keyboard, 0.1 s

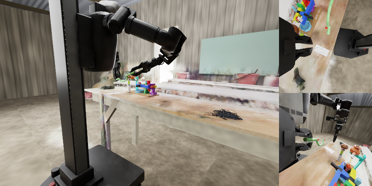R -65 51 1180, -86 40 32, 46 88 13, 16. L -217 117 1380, 9 100 -3, -89 10 46, 13. Camera 258, 0 18 98, 100 0 0

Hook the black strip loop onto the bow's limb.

R> x14 L> a1 f10 w1 e3 j1 x1
